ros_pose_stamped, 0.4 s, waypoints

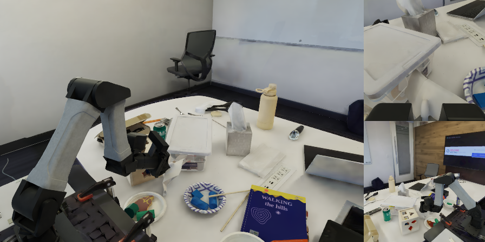R 452 92 85, 91 -11 -41, -20 -96 -19, 7. Camera -23 -464 656, 64 63 -45, 70 -72 -2
pose: {position: {x: 0.4524, y: 0.0922, z: 0.0850}, orientation: {x: -0.827, y: 0.137, z: -0.545, w: 0.023}}
gripper: {position: 0.0069}

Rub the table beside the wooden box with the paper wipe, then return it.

pose: {position: {x: 0.4461, y: 0.0855, z: 0.0799}, orientation: {x: -0.834, y: 0.139, z: -0.533, w: 0.016}}
gripper: {position: 0.0000}
